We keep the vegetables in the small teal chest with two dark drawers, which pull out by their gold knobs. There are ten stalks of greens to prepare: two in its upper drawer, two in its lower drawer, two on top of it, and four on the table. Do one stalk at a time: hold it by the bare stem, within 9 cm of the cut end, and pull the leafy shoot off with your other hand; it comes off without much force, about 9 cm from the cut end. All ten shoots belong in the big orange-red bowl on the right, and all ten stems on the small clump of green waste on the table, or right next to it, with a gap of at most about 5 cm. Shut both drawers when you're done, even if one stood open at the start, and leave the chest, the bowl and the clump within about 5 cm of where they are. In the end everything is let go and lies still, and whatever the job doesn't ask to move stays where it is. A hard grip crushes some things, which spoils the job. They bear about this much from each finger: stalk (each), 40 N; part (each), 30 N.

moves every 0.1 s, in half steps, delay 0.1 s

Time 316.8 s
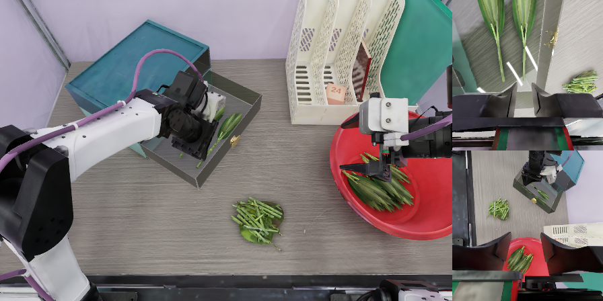C559 R550610313421555529510466593071 L482662341529591530584491446030

R499502496
hold
hold
hold
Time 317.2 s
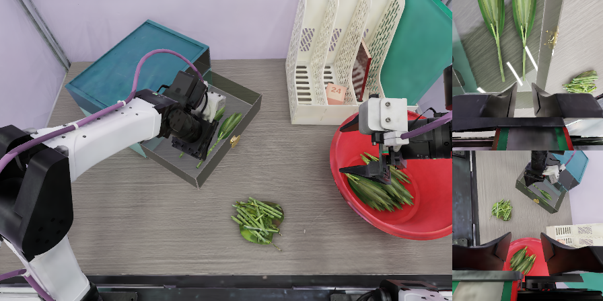C559 R549610312421555527510468594071 L482662341529591530584491446030

L502510501
L504524501500502502500
L505532503
L505540503
L504540501502504500500
L501538498
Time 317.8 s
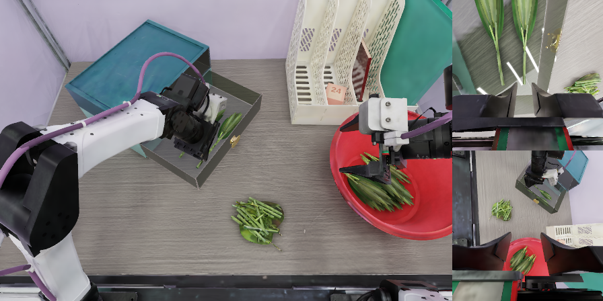C559 R549610312421555527510468594071 L483665342529591530584491446030

L501530496
L501524498
L502524500
L501524496
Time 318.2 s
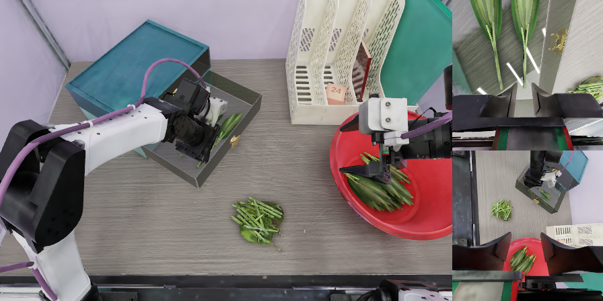C559 R549610312421555527510468594071 L484669343530591530584491446030

L500528494
L500530492
L500524494
L498520492
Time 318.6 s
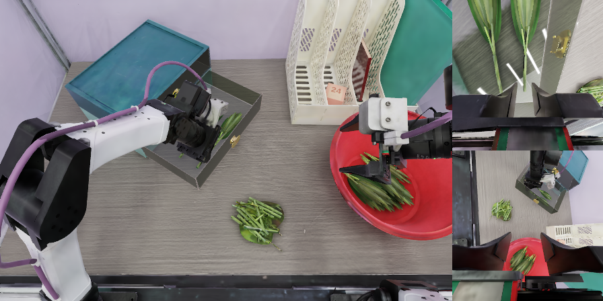C559 R549610312421555527510468594071 L484671344530590531584491446030

L498514490
L498512490
L498510490
L497510488
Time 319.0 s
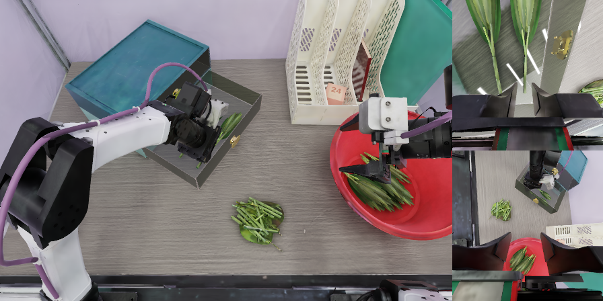C559 R549610312421555528510468594071 L484672344530590531584491446030

L498510490
L500506492
L500506492
L498506492
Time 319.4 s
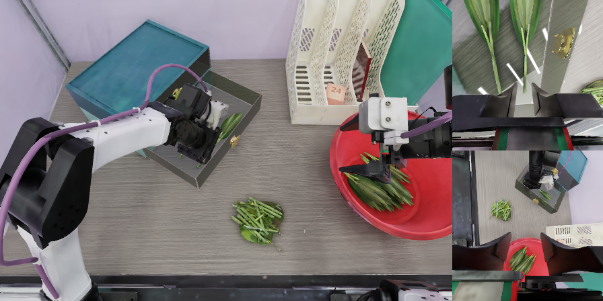C559 R549610312421555528510467594071 L484672343530590531583491445030

L498506492
L499506494
L498506492
L500506492
L498506492
L499506494
L499506494
L498506492497500503492
L499506494497500503492
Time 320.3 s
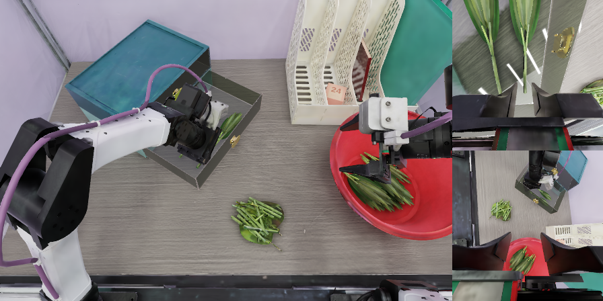C559 R549610312421555528510467594071 L484672343530590531583491445029

L499506494497500503484
L499504494497500503486
L499504494497500503487
L499502494496500501494
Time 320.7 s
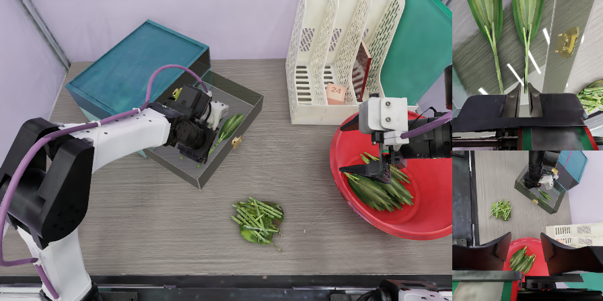C559 R550610312421555528510467594071 L484673343530590531583492445008

L500502494
L500502494
L500502494
L500502494
R494500501 L500492494500500500506
R486500501 L500480494
R478500503 L501454496505500495500
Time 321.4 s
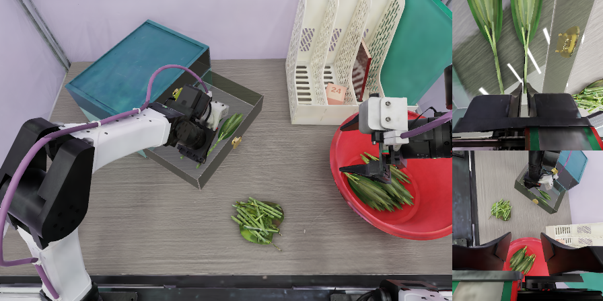C559 R549610312422555528511467594071 L484673343529590531583492444006

R470500503 L499426496509500494500
R472504503 L500398500510500491500
R474510504 L502370508516498490500
R479516505 L507350521521498486500
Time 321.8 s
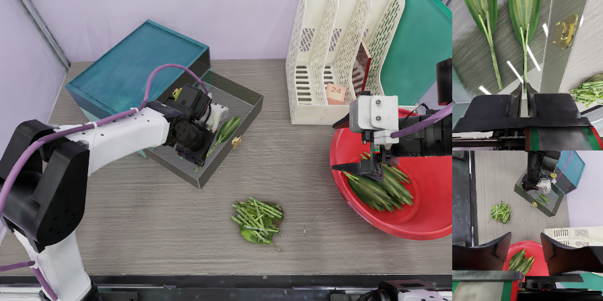C559 R545608313421554528510465593071 L483670340528592527582491444006

R485520506494502501500 L511370526523498486500
R483524504494502500500 L508372525522504488500
R481528505494502500500 L504376517521512493500
R482528502494502500500 L504394517519512493500
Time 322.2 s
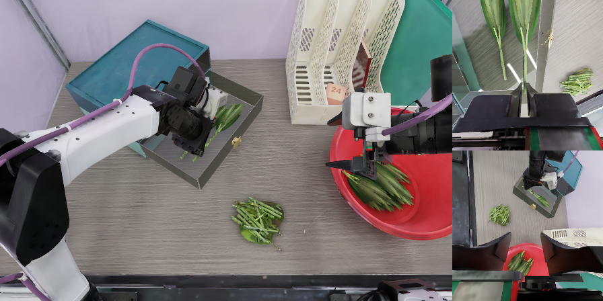C559 R543608313421554529510465593071 L483657341530590530582491443006

R483530504494502500500 L504394517526524496500
R483528506494502500500 L503400514528534497500
R477530506 L505398511531544500500
R477532508 L508390515535550499500
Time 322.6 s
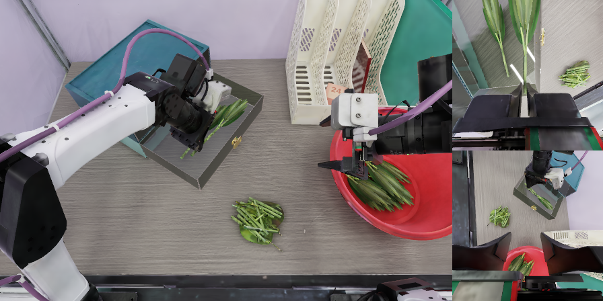C559 R540609314421554529510465593071 L484650340532591528575494435006

R480534509 L508388508537554499500
R482536511 L509390504537554499500
R482538511 L511394495537554499500
R484538510 L514398490535556499500
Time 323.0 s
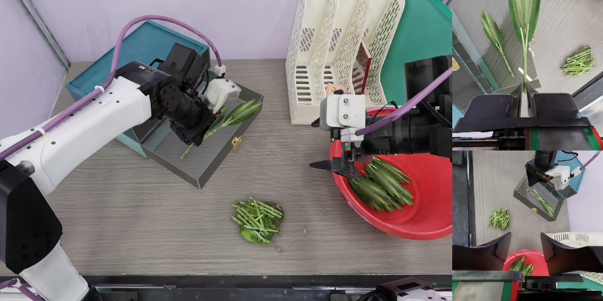C559 R536610315421554528510466593071 L485642339536590526555502416006

R484538510 L514404482533556500500
R486538512 L515408478533556500500
R486540512 L516416473531554500500
R488540511 L515422471531554500500
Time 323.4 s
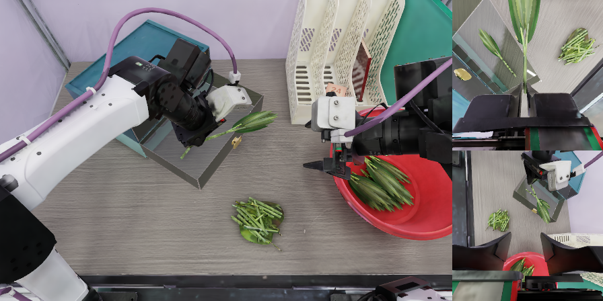C559 R534612315421554529510465593071 L486637334538590522534509406006

R490536509 L513428484528540497500
R491536506495502497500 L512434489526536496500
R491536506495500497500 L510438491523532494500
R493536506493500498500 L512440491523530494500
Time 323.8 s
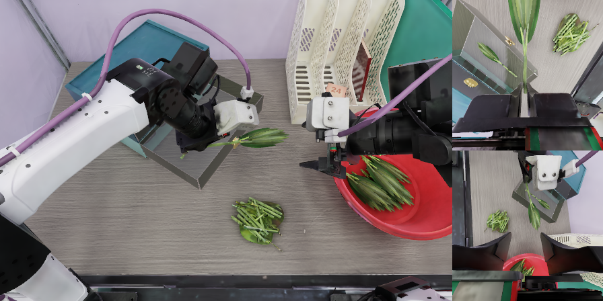C559 R533613316421554529511465593071 L488634329538591518513514402006

R495534505493500498500 L513438493521526493500
R495534505493500498500 L511438495522524490500
R493536504493500498500 L509438496520522491500
R493536504493500498500 L509438496520522489500
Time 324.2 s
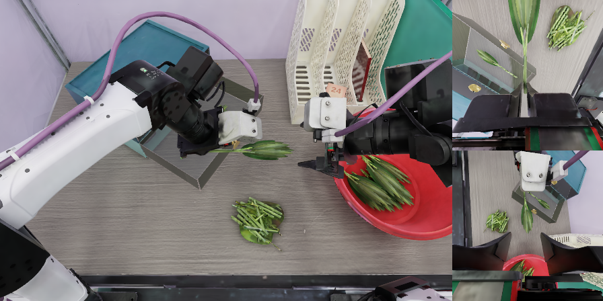C559 R533613317421554529511465593071 L489634326538591514500516401006

R493538504493500498500 L511440493520522489500
R495536503493500498500 L512442497520518489500
R495534503493500498500 L509442504519512487500
R496534501493500498500 L508444508517506487500
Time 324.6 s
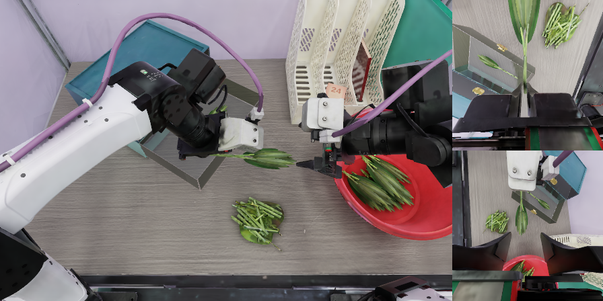C559 R532614317421554529511465593071 L490633324538592512490517402006

R496534501493500498500 L505446511517504485500
R496534501493500498500 L505446513517502485500
R498528500495500497500 L505446513517502485500
R499514502 L507450513515500486500
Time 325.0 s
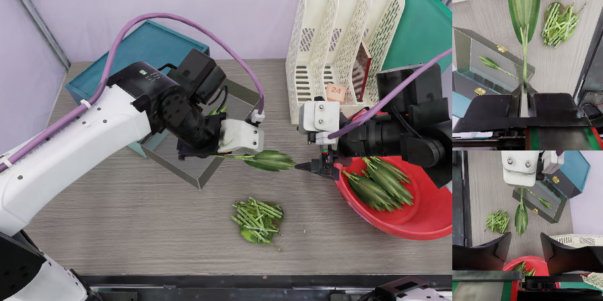C559 R532618317421555528510468594071 L490631323539591513488519403006

L507462513512500489500
L507482513506500492500
L504502509
L503508505
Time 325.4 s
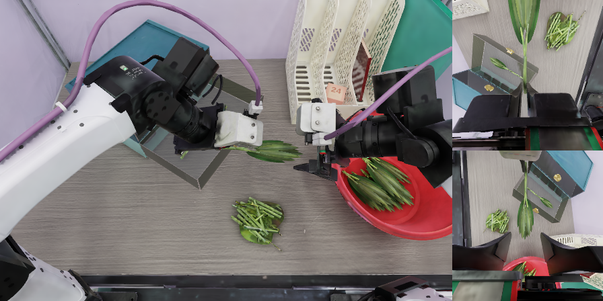C559 R532618317422555528511467594071 L491625324544588518489525404006

L501510504
L499510502
L498512500
L496512501
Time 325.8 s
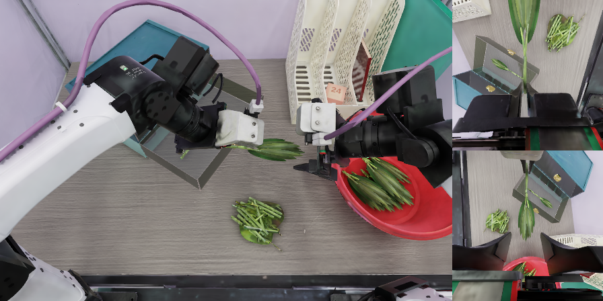C559 R532618318422555528511467594071 L491625325545587519489526404006

L496512501
L496512499
L498512499
L498510499
L498508499
L500508500
L500506498
hold
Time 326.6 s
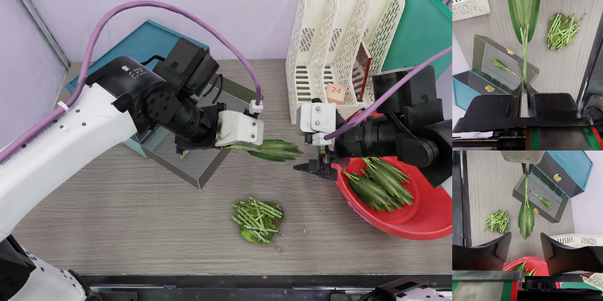C559 R532618318422555528511467594071 L491626325544588518489525404006

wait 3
R491512504
R482524509
R477532514
R478536520500504502500
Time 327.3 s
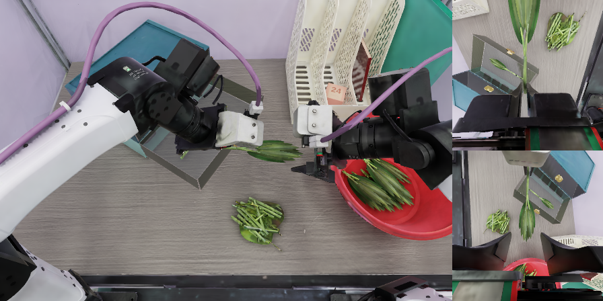C559 R529621317421556526509468594071 L491626325544588518489525404006

R482532525
R484528527502506501500
R485522529
R486520528
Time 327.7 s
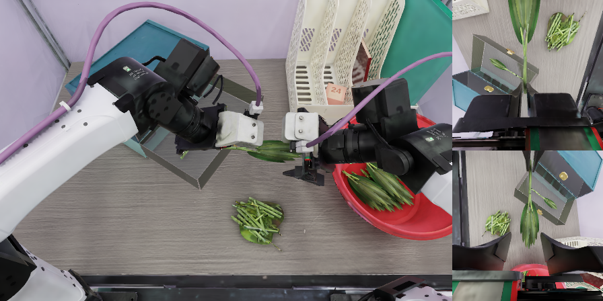C559 R527626319422556527510469594071 L491626325544588518489525404006

R489522523
R491522521
R492514518504502501494
R494508516504502501494
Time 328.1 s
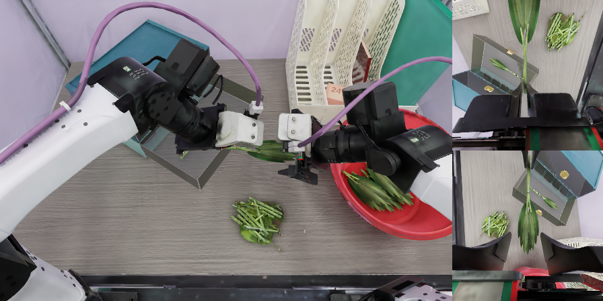C559 R526629320422556527511469594071 L491626325544588518489525404006

R497504513502502501488
R499502511502502501488
R498504509500502502488
R500504508500500502488
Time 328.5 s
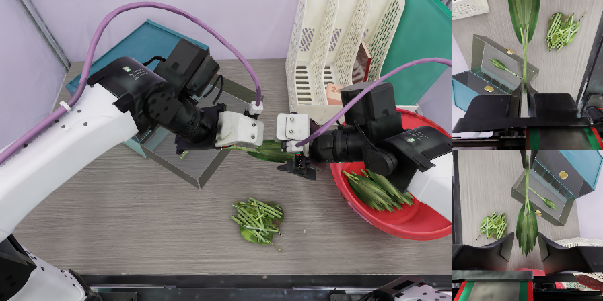C559 R525629321422555528511468594055 L491626325544588518489525404006

R500504506500500500488
R501502504500500500488
R500500502500500500488
R500498502502500500488
